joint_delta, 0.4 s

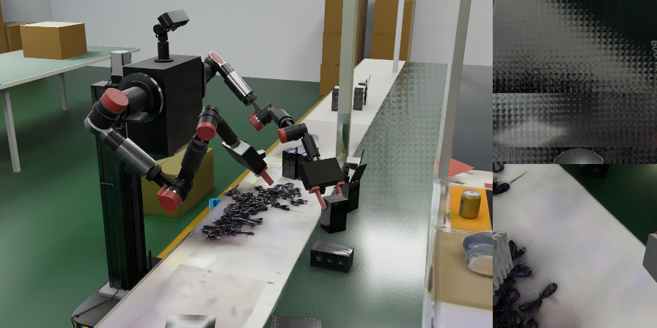R joints 139 -99 -76 -105 18 127 -40, 437 -192 218, 41 46 -79, 74 -67 0, 69. L joints -139 -100 157 -54 -28 42 162, 633 -24 86, 51 -50 -70, 70 71 0, 69. Camera 943 -1741 856, -32 88 -34, 94 34 0

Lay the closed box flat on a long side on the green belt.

R500500500500500500500501 L512493501526505476509495
